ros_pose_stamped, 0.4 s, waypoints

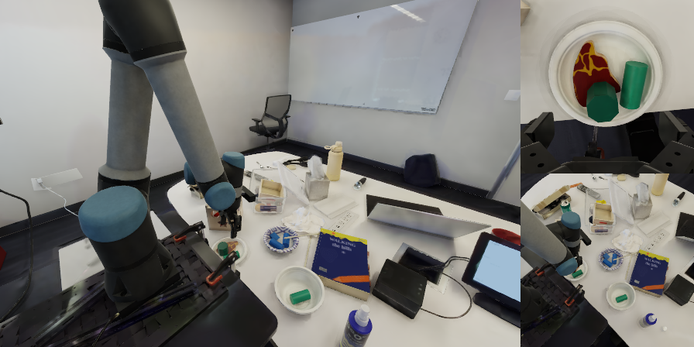R 303 47 125, -17 3 -98, -20 -98 0, 85. Camera -24 -466 663, 63 63 -45, 70 -71 -2
pose: {position: {x: 0.3029, y: 0.0467, z: 0.1252}, orientation: {x: -0.991, y: 0.100, z: 0.089, w: 0.008}}
gripper: {position: 0.0850}

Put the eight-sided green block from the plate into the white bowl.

pose: {position: {x: 0.2754, y: 0.0576, z: 0.1044}, orientation: {x: -0.992, y: 0.073, z: 0.103, w: 0.010}}
